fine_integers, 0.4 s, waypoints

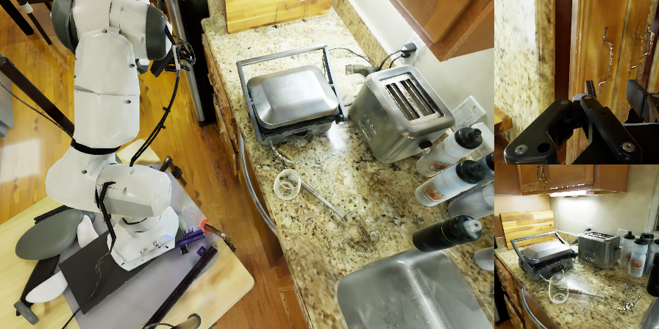R 469 501 0, 63 -25 -73, -70 21 -68, 34. Camera 90 -339 871, 27 33 -90, 77 -64 0
46928,50114,12,-15331,21091,-8602,3443

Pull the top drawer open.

50530,50397,-8782,-14083,20921,-9344,3433
